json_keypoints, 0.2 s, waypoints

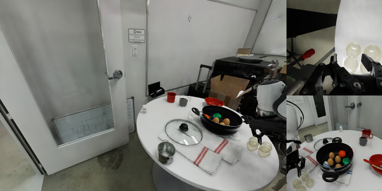R 281 -72 89, -35 -7 -94, 93 7 -35, 57. Camera 334 707 582, 72 -53 -45, -59 -81 1
{"arm": {"points": [322.4, -63.1, 201.1, 245.1, -74.4, 102.2, 316.7, -69.3, 75.4]}}

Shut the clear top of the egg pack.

{"arm": {"points": [349.5, -46.2, 226.1, 275.4, -59.3, 125.2, 346.9, -53.3, 100.5]}}
